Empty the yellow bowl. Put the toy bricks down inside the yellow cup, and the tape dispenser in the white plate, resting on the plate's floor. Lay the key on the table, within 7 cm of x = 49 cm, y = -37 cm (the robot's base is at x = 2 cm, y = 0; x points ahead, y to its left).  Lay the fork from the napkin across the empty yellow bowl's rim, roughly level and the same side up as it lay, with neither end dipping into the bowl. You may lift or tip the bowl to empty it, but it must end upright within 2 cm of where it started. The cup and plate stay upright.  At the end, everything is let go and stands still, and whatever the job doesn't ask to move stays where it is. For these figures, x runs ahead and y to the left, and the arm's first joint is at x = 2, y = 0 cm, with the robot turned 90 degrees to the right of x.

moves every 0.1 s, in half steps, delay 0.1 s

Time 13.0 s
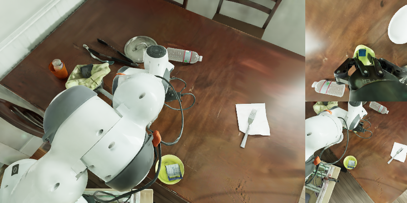C563 R499737373500600500401500486038e472600282

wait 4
R501478498
R500456500
R502408494
R501368484
R511374430492498499507
R519398378486496497507
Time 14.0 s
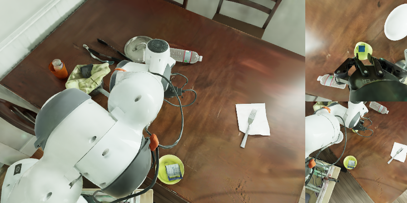C563 R500726375499600503401499487039e470596278

R526450334482496496511
R525490310482496498506e435438428
R522512307484496499511e444450433
R520520313485496499506
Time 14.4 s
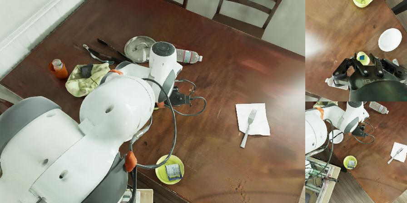C563 R506718354501600497401500487052e461586268

R524520320488496498511
R525520323488496498506
R526516325489496496511
R526516327489496496506
